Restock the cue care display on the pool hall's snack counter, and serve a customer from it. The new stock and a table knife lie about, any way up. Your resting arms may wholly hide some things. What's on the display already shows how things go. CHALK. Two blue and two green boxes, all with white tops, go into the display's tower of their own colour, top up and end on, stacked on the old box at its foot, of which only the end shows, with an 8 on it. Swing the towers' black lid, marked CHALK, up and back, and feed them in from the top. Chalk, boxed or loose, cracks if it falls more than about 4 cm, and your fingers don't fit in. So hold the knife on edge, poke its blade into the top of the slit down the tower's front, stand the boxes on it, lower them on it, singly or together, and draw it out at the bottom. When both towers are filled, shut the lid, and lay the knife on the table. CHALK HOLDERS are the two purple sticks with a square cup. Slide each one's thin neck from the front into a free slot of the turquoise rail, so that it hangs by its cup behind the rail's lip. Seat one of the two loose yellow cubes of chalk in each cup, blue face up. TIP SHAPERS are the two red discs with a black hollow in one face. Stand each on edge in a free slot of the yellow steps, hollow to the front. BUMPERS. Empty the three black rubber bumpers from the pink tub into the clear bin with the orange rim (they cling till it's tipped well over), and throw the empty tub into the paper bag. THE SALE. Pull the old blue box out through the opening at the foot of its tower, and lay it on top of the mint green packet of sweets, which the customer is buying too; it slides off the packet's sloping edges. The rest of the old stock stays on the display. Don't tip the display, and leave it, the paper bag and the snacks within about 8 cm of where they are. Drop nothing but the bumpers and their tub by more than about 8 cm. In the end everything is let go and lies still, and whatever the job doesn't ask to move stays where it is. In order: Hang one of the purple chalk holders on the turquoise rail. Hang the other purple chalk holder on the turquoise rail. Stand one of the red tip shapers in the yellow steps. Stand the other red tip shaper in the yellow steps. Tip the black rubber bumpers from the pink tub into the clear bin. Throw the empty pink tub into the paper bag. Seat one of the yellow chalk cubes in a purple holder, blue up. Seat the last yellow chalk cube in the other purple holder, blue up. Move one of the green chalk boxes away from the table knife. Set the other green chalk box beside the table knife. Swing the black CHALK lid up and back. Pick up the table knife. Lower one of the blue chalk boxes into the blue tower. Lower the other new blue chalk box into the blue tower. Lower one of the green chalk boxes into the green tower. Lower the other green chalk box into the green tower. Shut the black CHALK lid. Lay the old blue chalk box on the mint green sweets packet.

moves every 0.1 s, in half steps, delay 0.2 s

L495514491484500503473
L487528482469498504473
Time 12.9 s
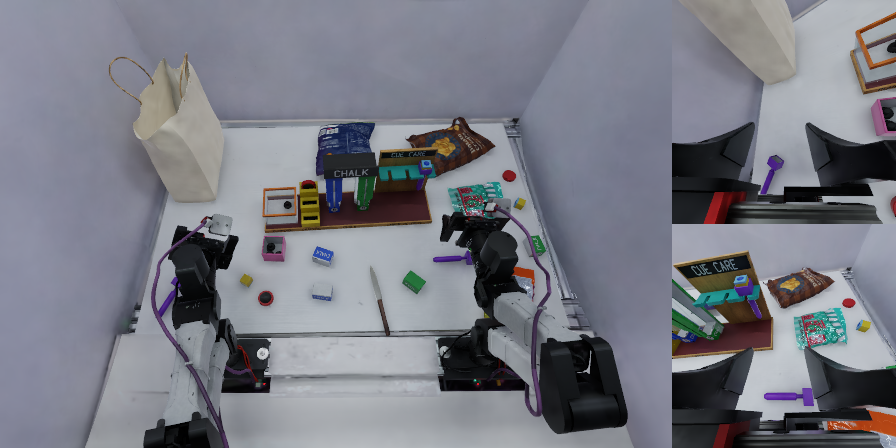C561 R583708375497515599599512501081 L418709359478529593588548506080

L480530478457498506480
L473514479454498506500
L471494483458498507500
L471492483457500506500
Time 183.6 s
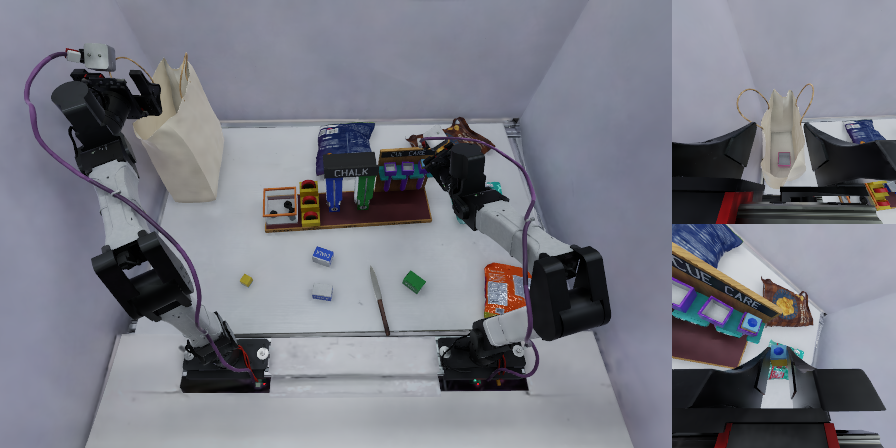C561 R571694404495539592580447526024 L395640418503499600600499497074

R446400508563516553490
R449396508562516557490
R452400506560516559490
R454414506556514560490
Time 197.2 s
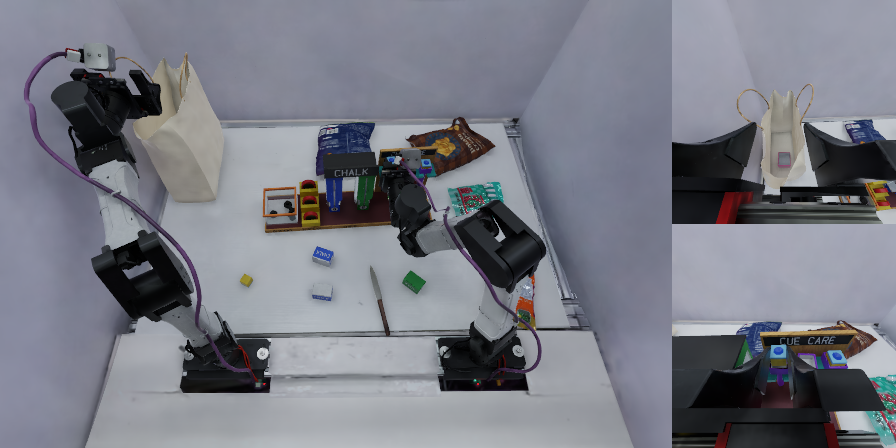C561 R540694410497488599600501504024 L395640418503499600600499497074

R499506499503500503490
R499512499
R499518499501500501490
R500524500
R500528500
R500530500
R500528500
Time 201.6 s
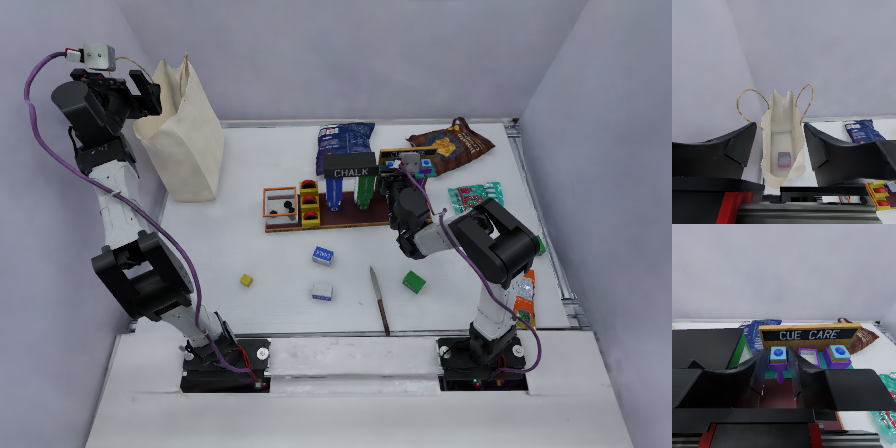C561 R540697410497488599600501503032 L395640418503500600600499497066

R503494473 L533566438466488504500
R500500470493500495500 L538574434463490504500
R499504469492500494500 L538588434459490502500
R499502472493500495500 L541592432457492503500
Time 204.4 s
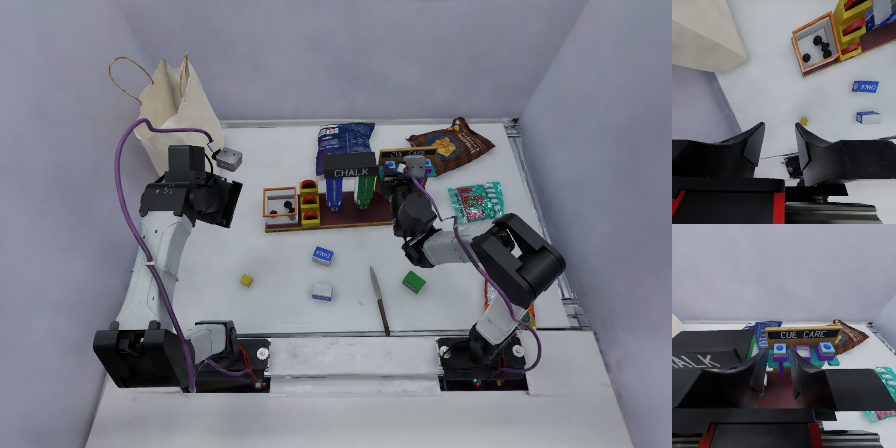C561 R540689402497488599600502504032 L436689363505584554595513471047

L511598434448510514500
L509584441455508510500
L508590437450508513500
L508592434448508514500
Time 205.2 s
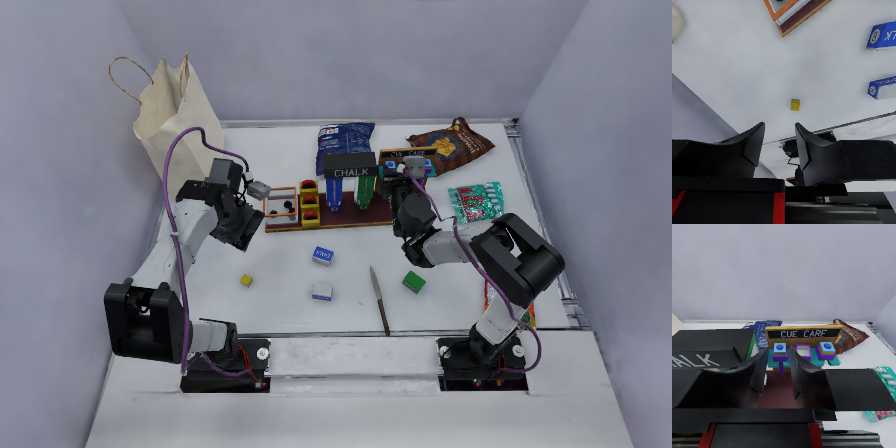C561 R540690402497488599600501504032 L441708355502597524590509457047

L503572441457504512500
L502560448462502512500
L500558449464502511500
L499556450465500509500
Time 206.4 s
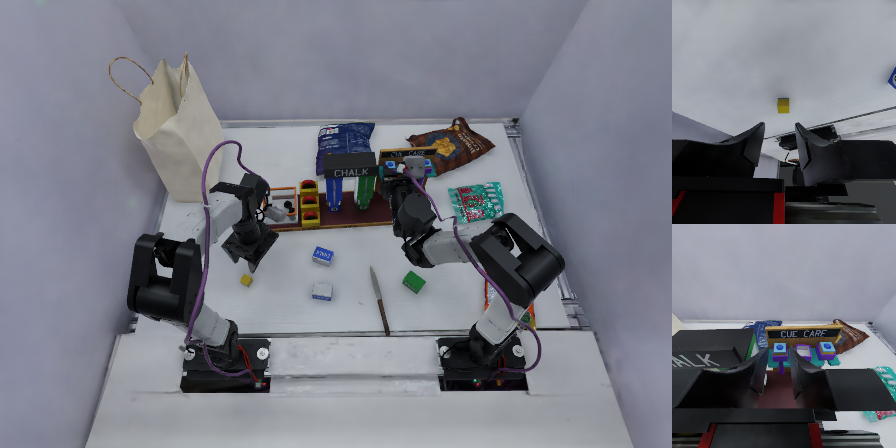C561 R540690402497488599600501504032 L444724348496600499586503450047

L492518461481498506500
L492518461481498506500
L492518461481498506500
L491518460481498506500
L494514463483498505500
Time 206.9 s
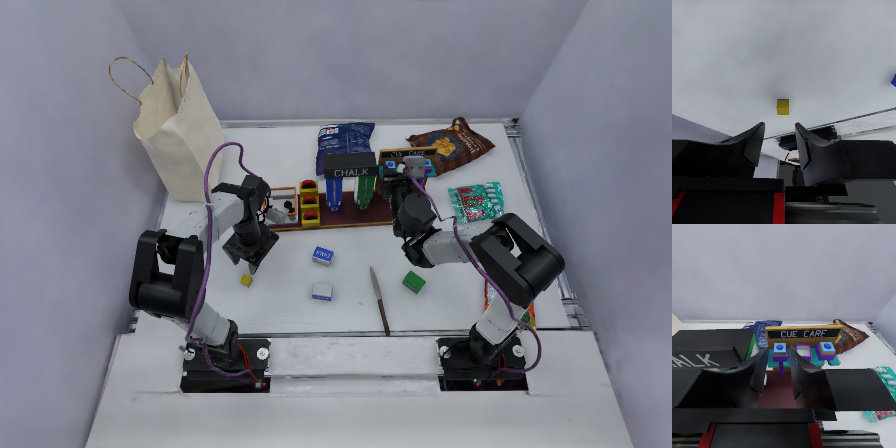C561 R540690402497488599600501504032 L444726348495600497586502450047

L495506473487498503500
L497500484494498502500
L496498490
L498498494
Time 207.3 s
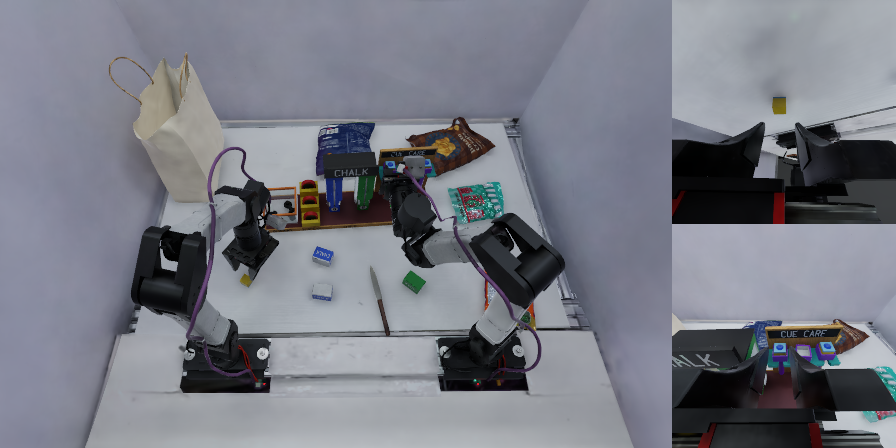C561 R540690402497488599600501504032 L444728345494599491587501450047

L499498496
hold
hold
hold
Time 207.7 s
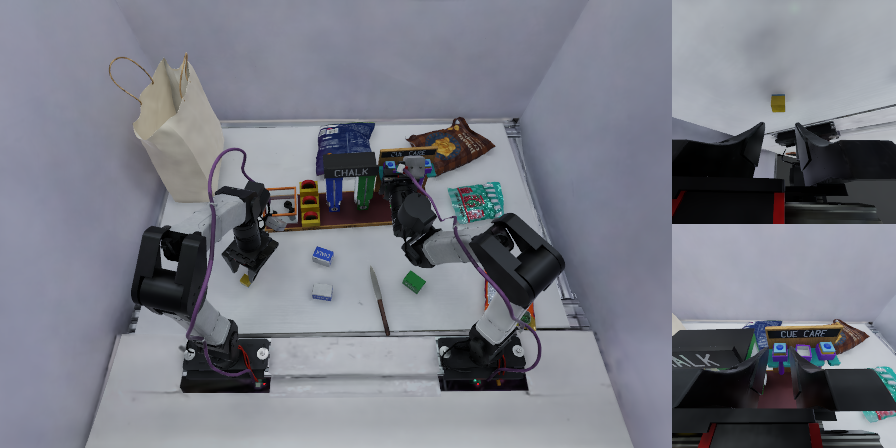C561 R540690402497488599600501504032 L443728344493599490587501451047

hold
L497516508
L496528514504500499500
L495538518
L496536522507500499500
L497532521507502499500
L498528518506500498500
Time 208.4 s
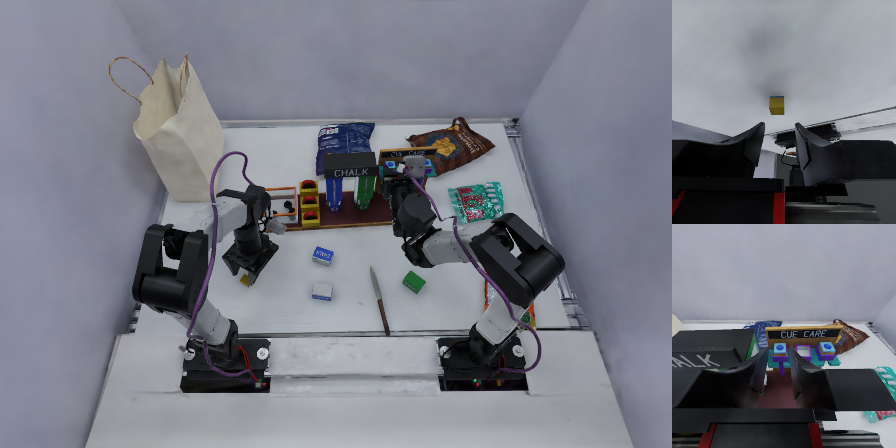C561 R540690402497488599600501504032 L443731343493599488587500451047

L496528514
L495526512
L495526510
L495524510501500499500
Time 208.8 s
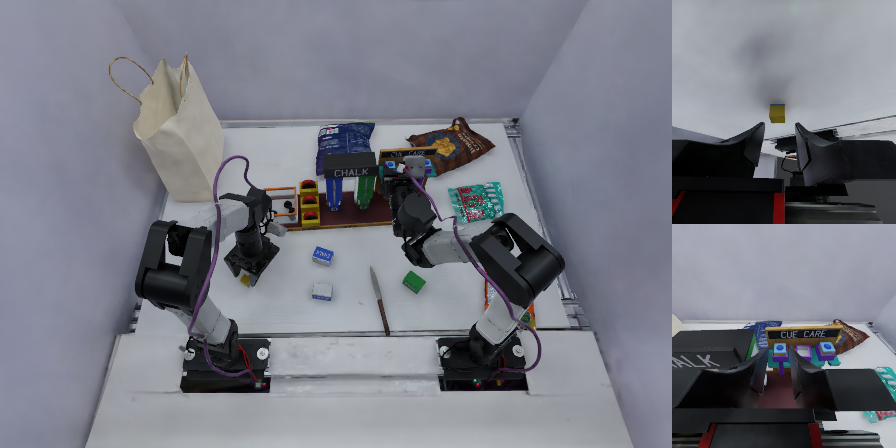C561 R540690402497488599600502504032 L443735343493599489587501451047

L495522507
L495518510
L495512510
L497508511
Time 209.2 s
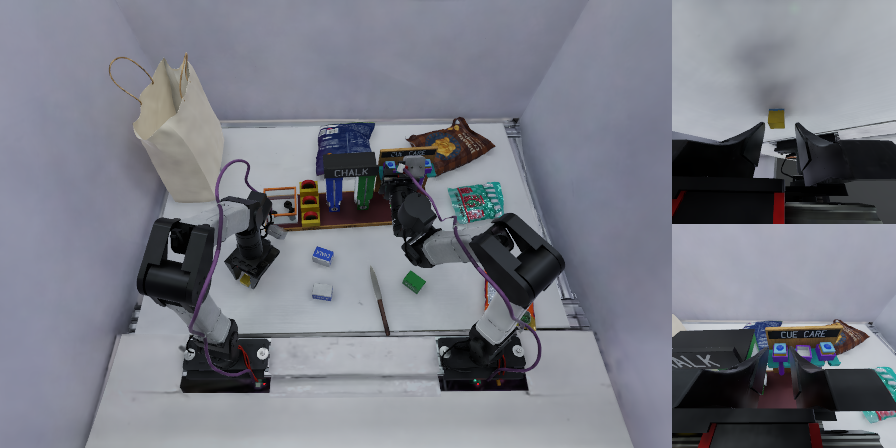C561 R540690402497488599600502504032 L443737342493599488587501451047

L497508511
L497508511
L497508511
L495506510
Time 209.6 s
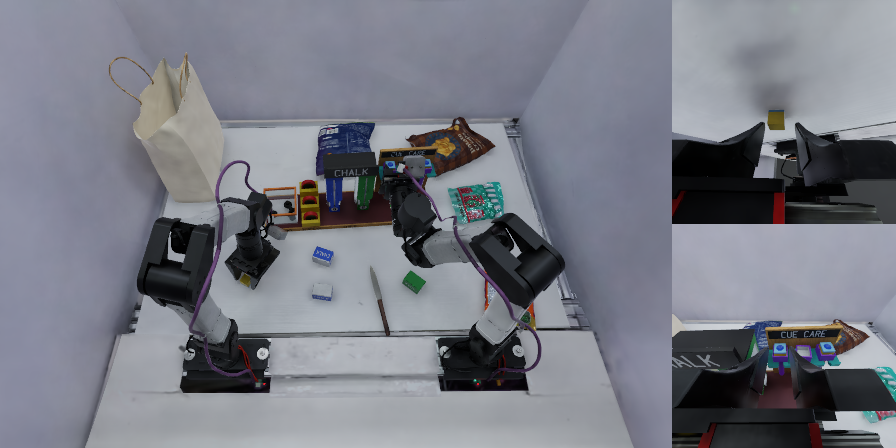C561 R540690402497488599600502504032 L443737342493599489587501451047

L498504507
L498502504
hold
hold
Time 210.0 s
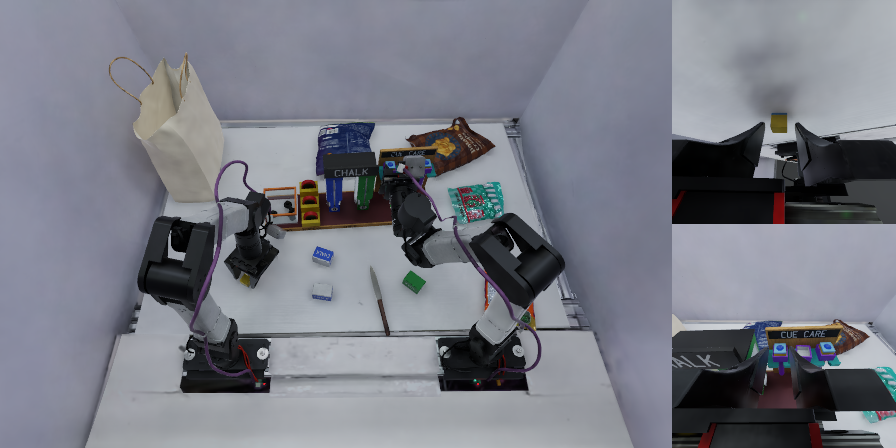C561 R540690402497488599600502504032 L442738343493599489587501451047

hold
L501500499497500500464
L501500499497500500464
L501498499500500500474
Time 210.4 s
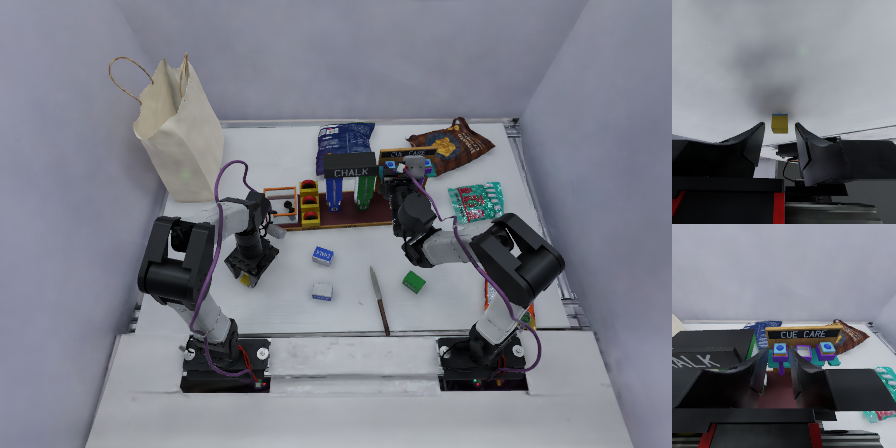C561 R540690402497488599600502504032 L442738344493599490587501451042

L500498500500500500487
L501498501500500500488
L501498501500500500487
R502506493496498504534 L503486497499498499490
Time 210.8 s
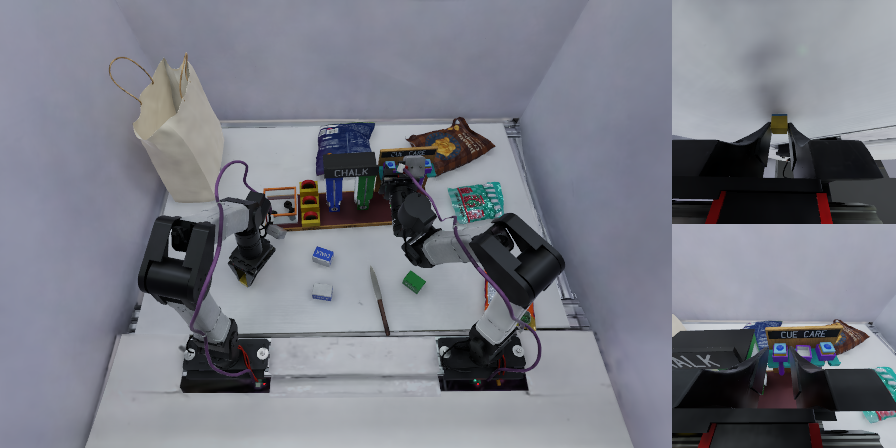C561 R540690402497488599600502504032 L442738344493599489587501450023

R501510486494498508535 L503476492496496498490
R502510482492496509525 L513454512507492493490
R503512476490496509500 L525432534521488487490
R500510476490494506500 L527434545526486485490
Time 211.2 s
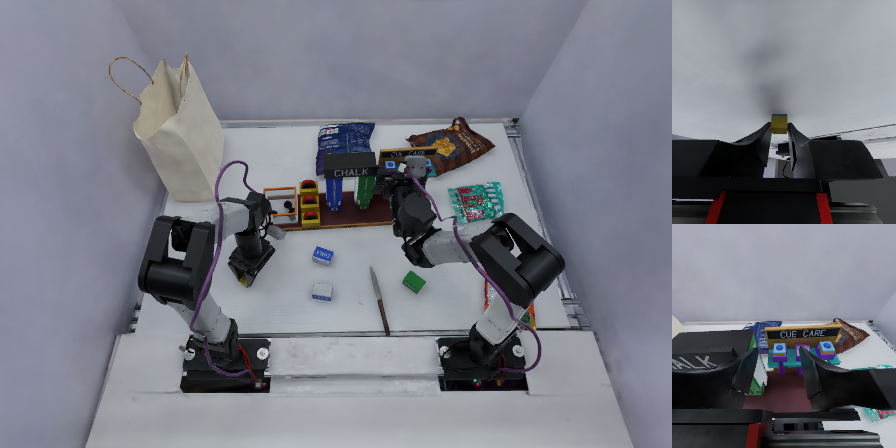C561 R541690402498488599600504502066 L442738342493599487587500450023

R502512472490492506500 L538438549534480478490
R503518470488492505500 L544452544534478472490
R503528468486492505500 L554456548536476465490
R502530466483490507500 L563456556543476461490
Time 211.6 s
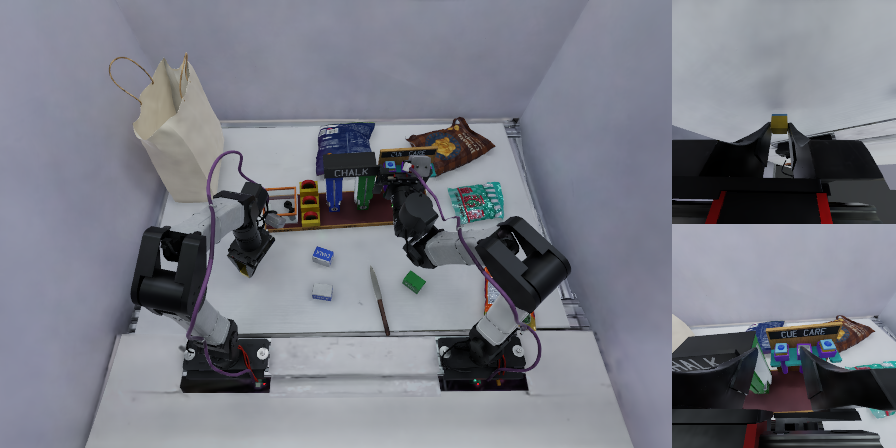C561 R541689400498489599599510503066 L445730348499600499589501455023

R500534457478488511500 L570456564546478456490
R499540450475486517500 L576456564548480455490
R498540440470482524500 L580456563548484452490
R497542433467480529500 L586454563548488449490
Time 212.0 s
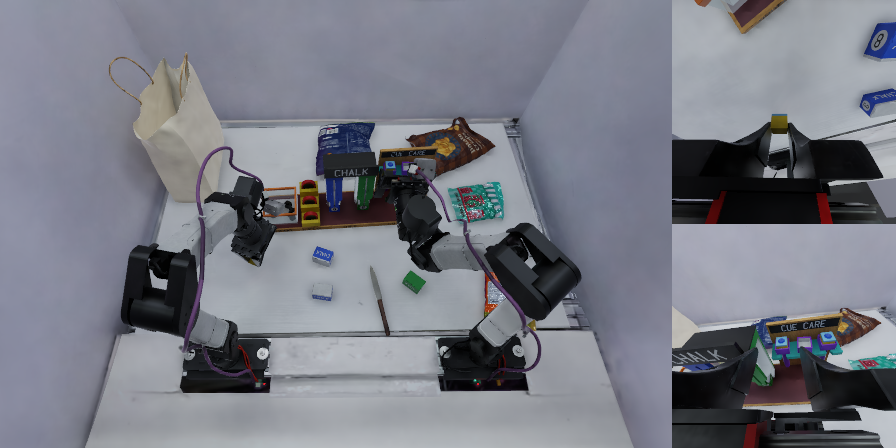C561 R541690396495494600598517505066 L451725354513597518593495463023

R495544432464478535500 L590450562550492448490
R492544434459476539500 L594444564550496445490
R487552440457476539500 L601438563551502444490
R485558444454474538500 L604434563553504442490
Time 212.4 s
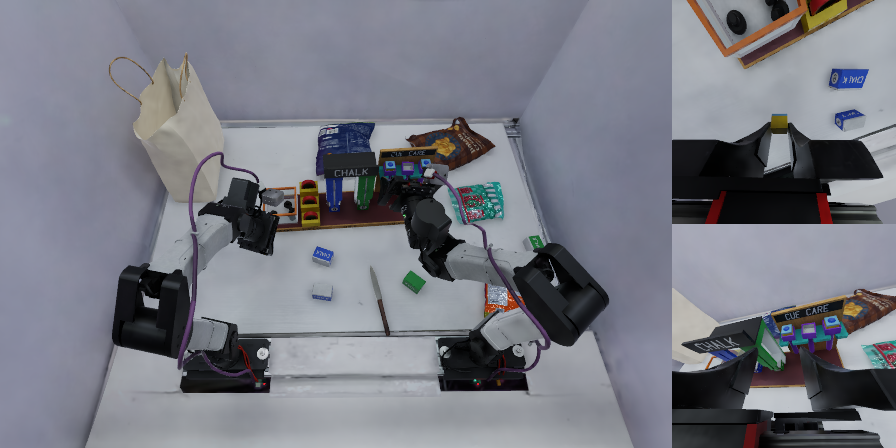C561 R540689389487502599593536511066 L459722360528589537593485466023

R483564448451476538500 L607428557552510441490
R486568454448476535500 L609424553553512439490
R486562457448478535500 L610416549553516439490
R483556456448478535500 L611414543553520439490
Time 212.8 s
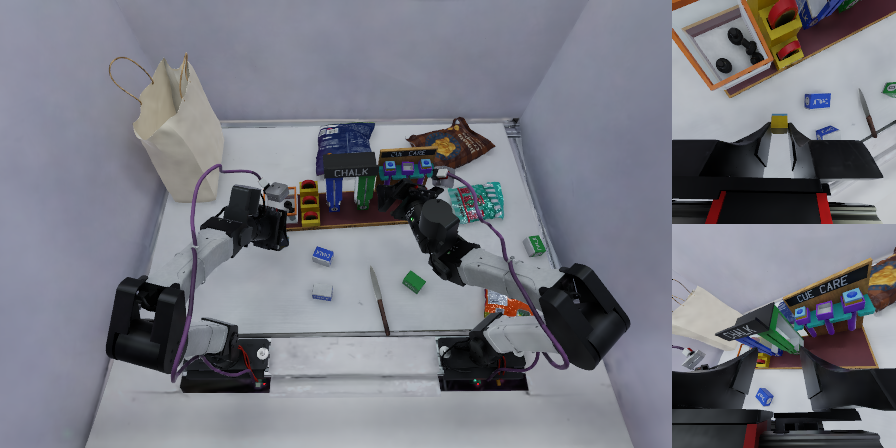C561 R536691383474514596581557514066 L469720365545573551588472461023

R481544458450480537500 L613410536552524441490
R480532459451480538500 L611408532549526441490
R481520461451482538500 L609414523546528443490
R481510463452482540500 L604418515543530446490
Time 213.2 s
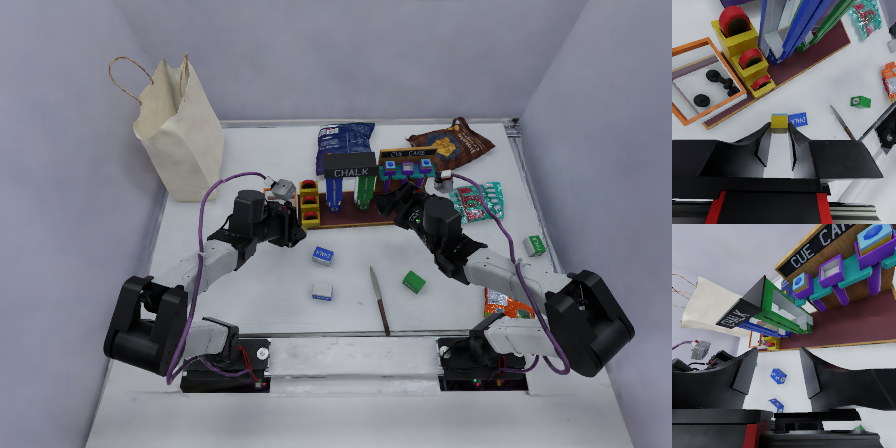C561 R533699379462529588569572506066 L482715369563552558578462450023

R481506461452484540500 L600418507541532447490
R483504459452484540500 L599412503541534447490
R483504456451486541500 L598416496540536448490
R483500456451486541500 L597420489538536453490
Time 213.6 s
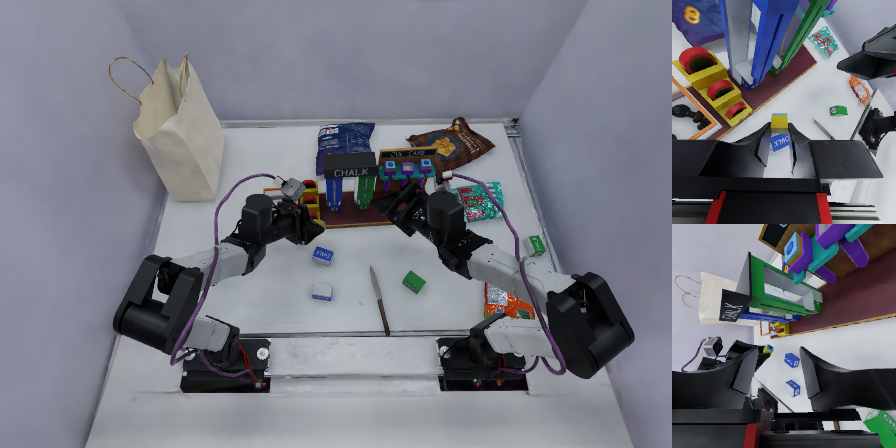C561 R530700375450538578555583494066 L493712371577532556564456437023

R481498458454486538500 L589426483534536457490
R482496462458488537500 L579430481531534462490
R486496469467490529500 L562430485527528468490
R487500474470492527500 L554434489526524472490
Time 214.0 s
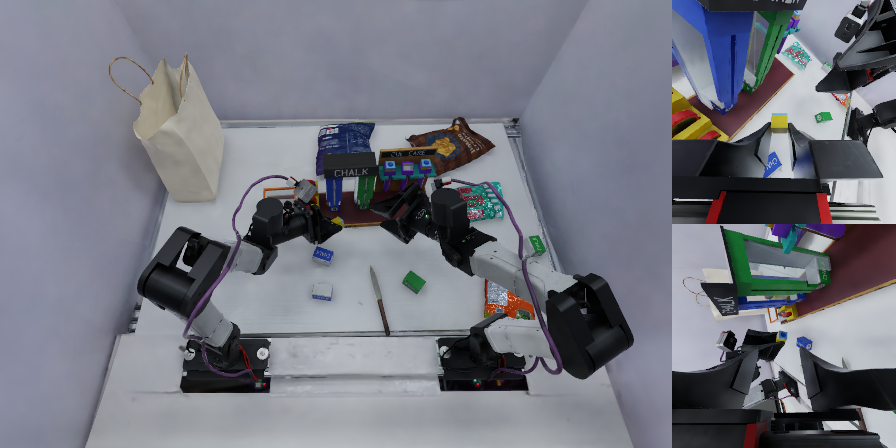C561 R528700370439543567539589479066 L504712370587516547548452426023

R489504478473492521500 L550434493523520474490
R491506484476494518500 L544438495521518479490
R491512487482494513500 L536442495518514481490
R492512488485494510500 L527442497518512484490
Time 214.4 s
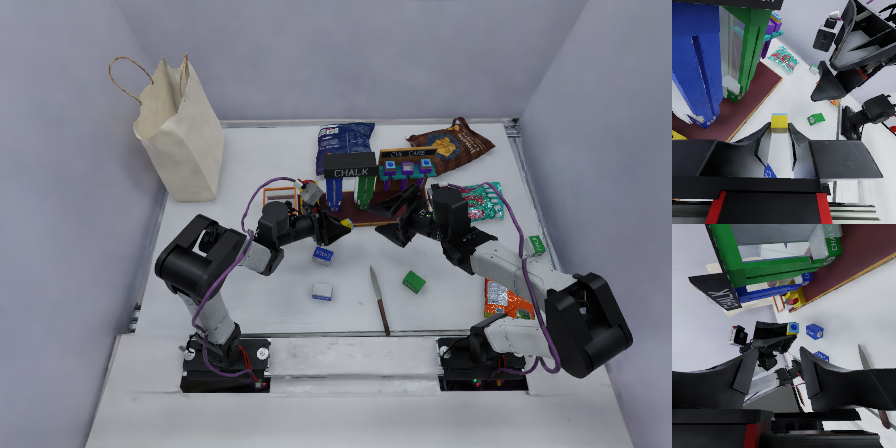C561 R525700367432543560530590470066 L509711369591510541540452422023

R492514491490494506500 L523444496516510485490
R489514491490494506500 L521448497515508487490
R489514491491494505500 L521450497515508487490
R492510491494496505500 L521452497513508488490
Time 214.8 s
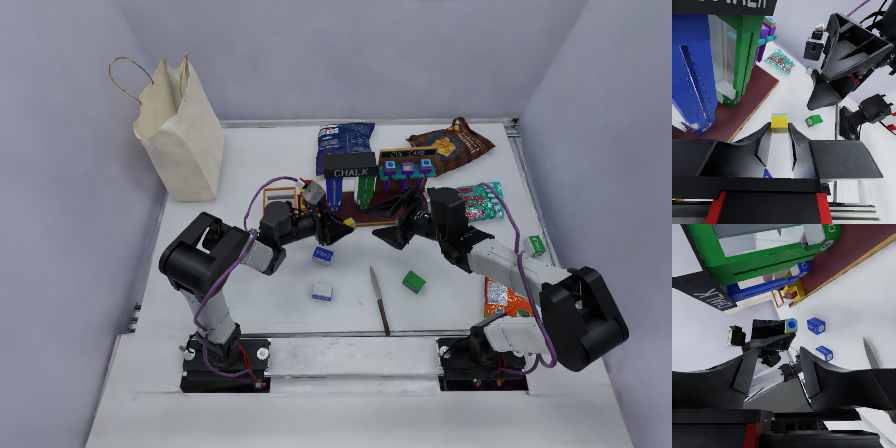C561 R524701367430544556528589465066 L510710369591508540539453421023

R496504493 L517456498513508488490
R499500493 L510468499509504492490
R499502490 L504482499506502495490
R499504490 L501492499
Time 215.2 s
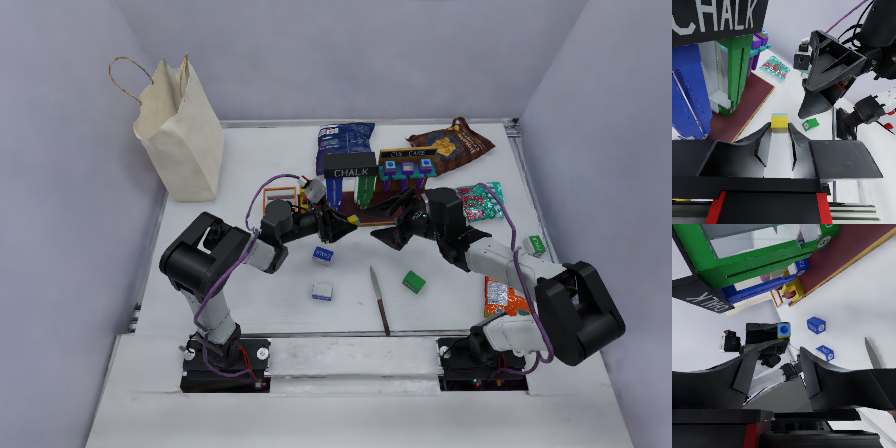C561 R523702367429544556526589463066 L513705369593501537534455417023

R500506492
R502506493
R502508493
R503510495
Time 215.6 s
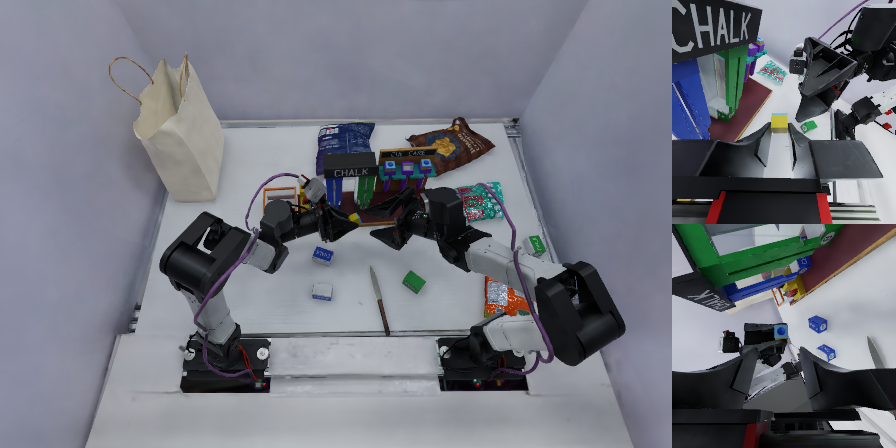C561 R523701366428543555526590463066 L513704369593500537533456416023

R503508497
hold
hold
hold
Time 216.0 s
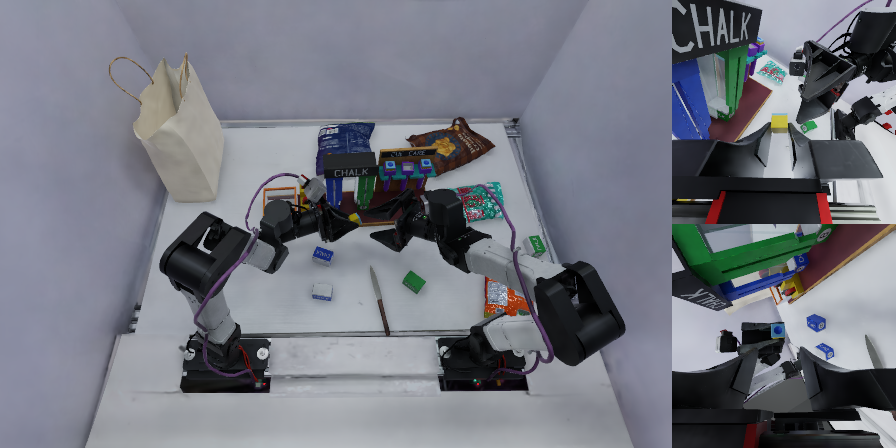C561 R523703366428544554526589463066 L513704369593500537533456416023

R491502516503504497500
R483504529504506499500
R479504537506508498500
R474504537504508499500
R472492535507506499500
R472484535510504502500
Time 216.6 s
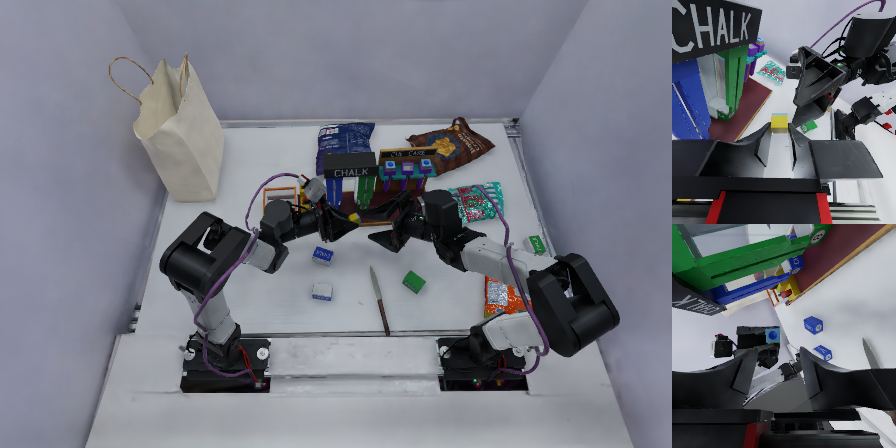C561 R521707367429546553527588460066 L513704369593500537533456416023

R474484534508504500500
R480482529507504502500
R480484523507502502500
R478484520505500503500
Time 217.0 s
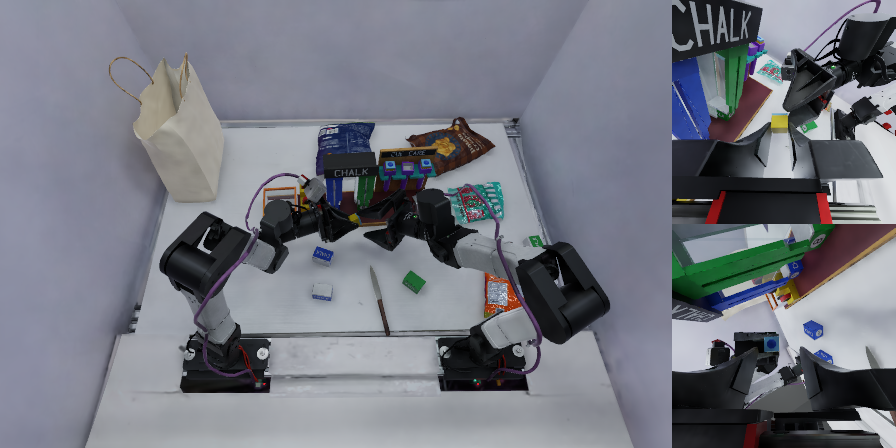C561 R519708369430546554527588460066 L513704369593500537533456417023

R475488517
R475488517504498502500
R479484516
R483478517505500503500
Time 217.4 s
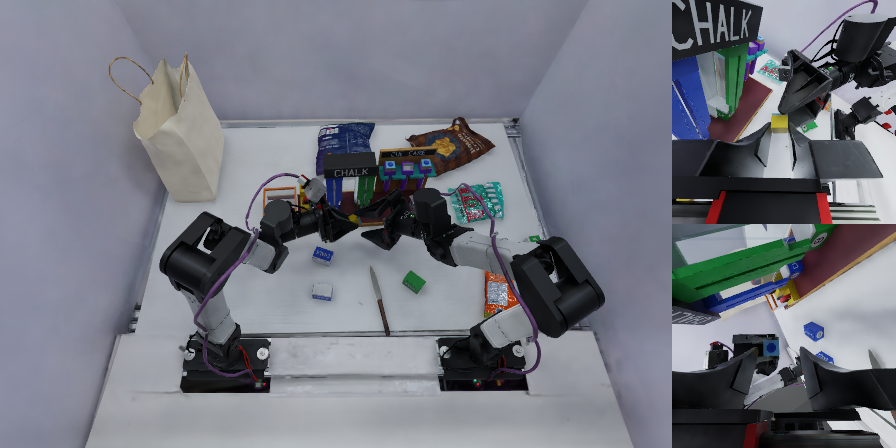C561 R517709369429546553528587460066 L513704369593500537533456417023

R488478516507500502500
R488480516507502502500
R488480516507502502500
R489480515507502502500
R491484514
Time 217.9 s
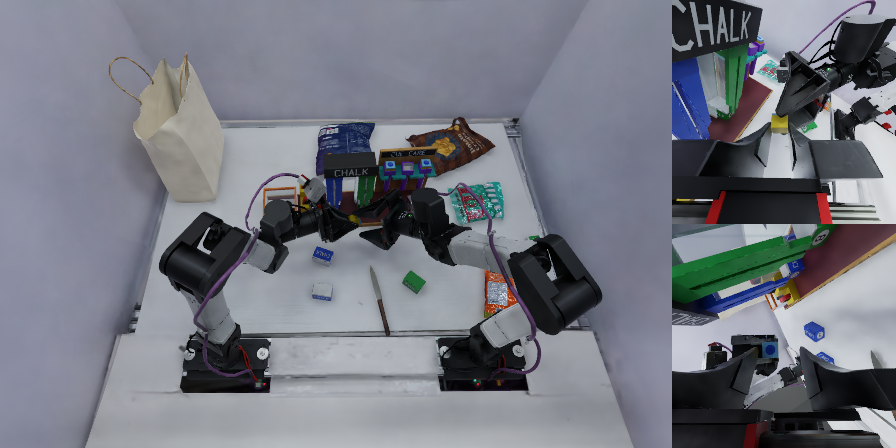C561 R516709370429546553527588461066 L513704369593500537533456417023

R495490510
R498498504
hold
hold
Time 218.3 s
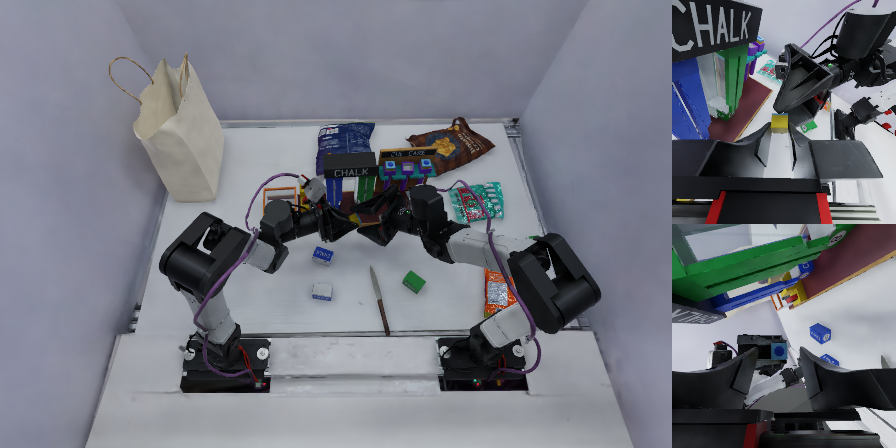C561 R515707372428544554526589463066 L513704369593500537533456417023

hold
R500502500497500500460
R500502500497500500460
R500502500499500499460
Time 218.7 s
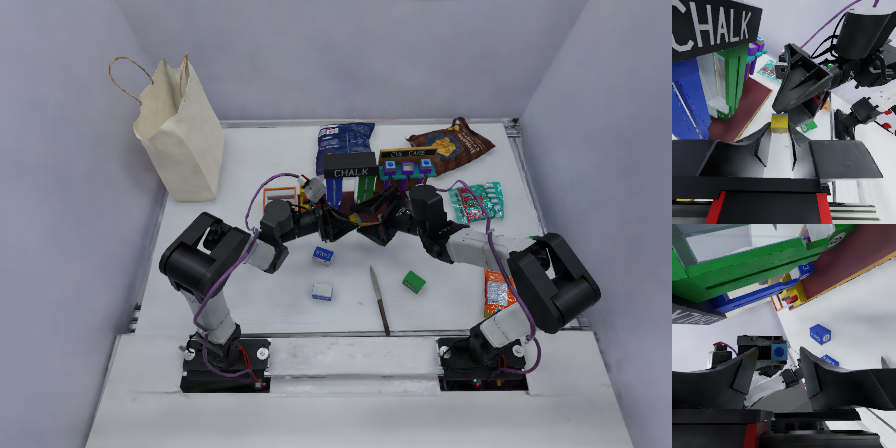C561 R515707372428544554526589463055 L513704369593500537533456417023

R501502499499498499483
R500500497500498500487
R500500497500498500487
R500500500500500500487 L500502500499500501520
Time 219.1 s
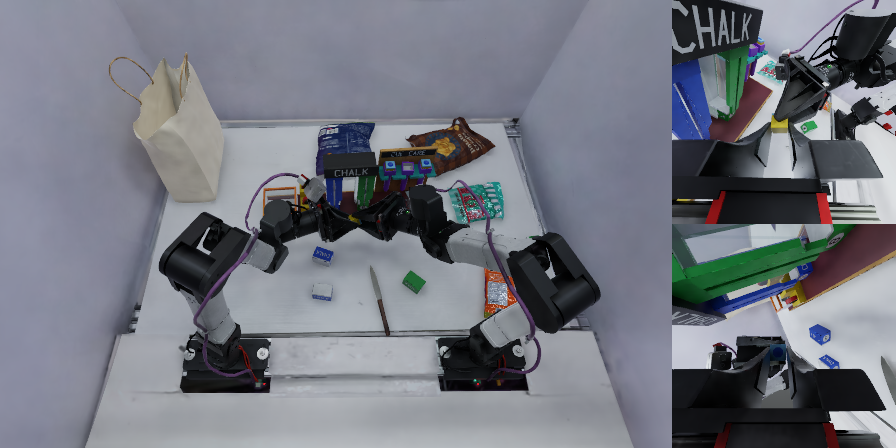C561 R515707372429544554526589462024 L513704369593500537533456417023

L500502500499500501520
L500502500499500501518
hold
hold
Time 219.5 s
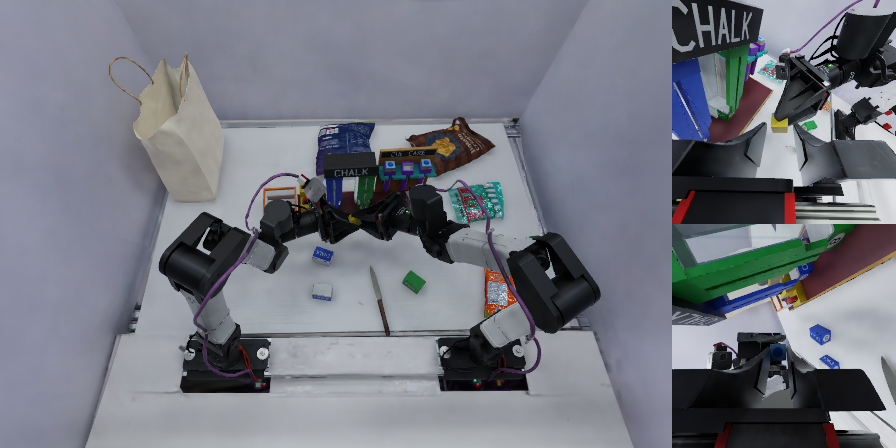C561 R515707372429544554526589463024 L513704369593500537533455417042

hold
hold
hold
hold
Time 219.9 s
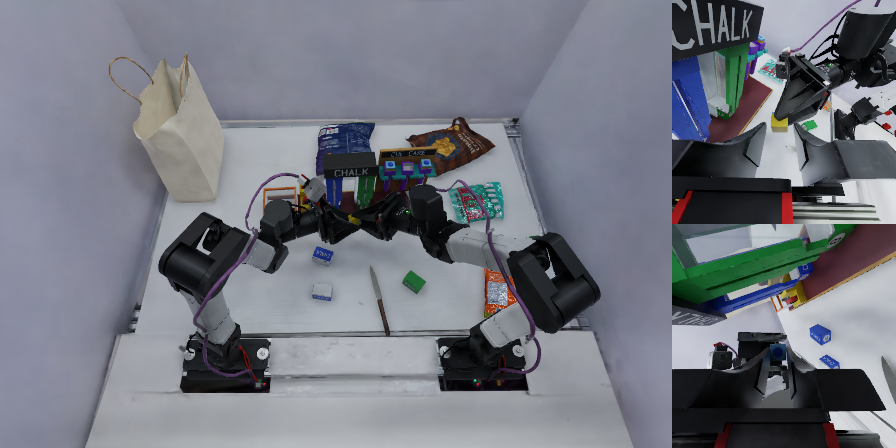C561 R515707372429544554526589463024 L513704369593501537533455417042

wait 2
L486500494
L474500489500502500500
R507512499499500493490 L460502485
R511524498499502487490 L450510477
R525524501504502475490 L449516481
R535520506509504465490 L453516480497500503500
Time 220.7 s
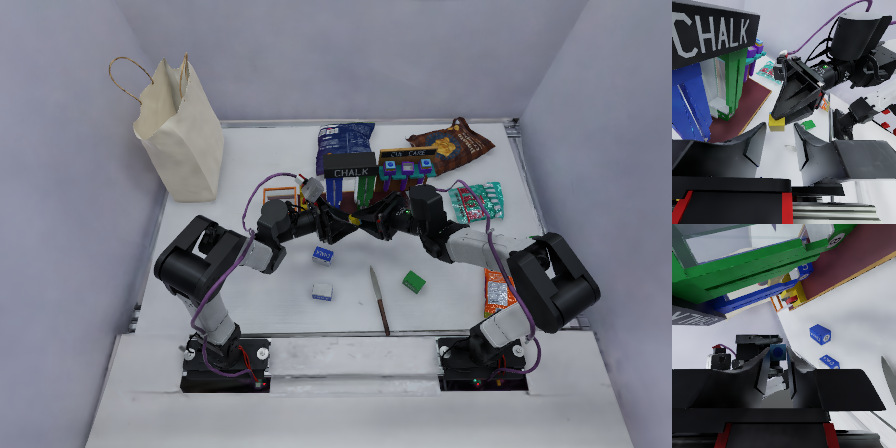C561 R515707372429545554527588462024 L510702368593500537533456416042

R545506514517504456490 L467512484
R552486523525506453490 L475510484
R559472530528504451490 L485512489
R563472535529504448490 L486516491
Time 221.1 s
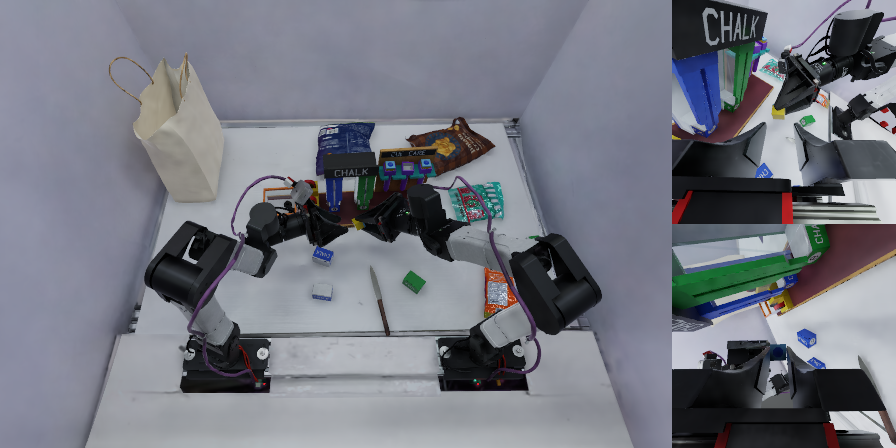C561 R519710373438554557541584466024 L505702367593500537534456417042

R567476539526504445490 L488516492
R574482541523506442490 L486516494
R580482541523506442490 L489514494
R580478541522506440490 L493508495
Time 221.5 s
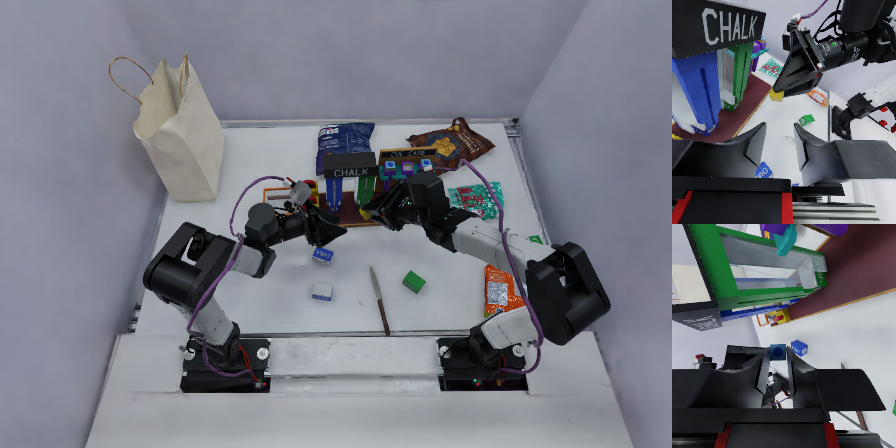C561 R525705379450557565559578477024 L504703366593501537534455417042

R583474542522506440490
R583470542522504440490
R583474542521504439490
R584478540519504437490
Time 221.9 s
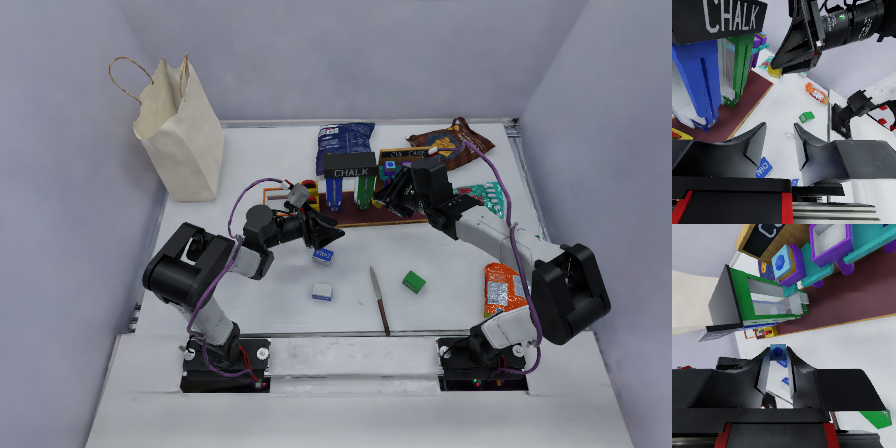C561 R533700385465560572576563485024 L504704365593501537533455417042

R580472541519504437490
R578468546519506440490
R572458551520506442490
R568446555523508445490
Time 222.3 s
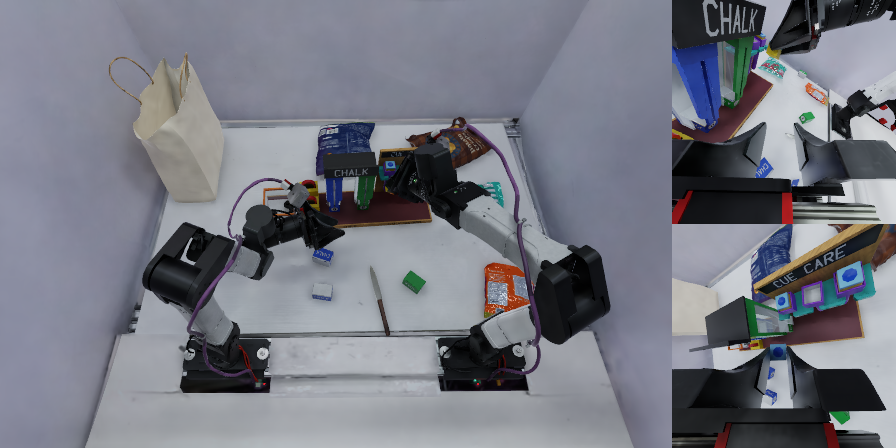C561 R541693392479558579589544491024 L504704365593501537533456417042

R557458543520506456490
R553460547521508457490
R548464551522508459490
R537460569528508462490
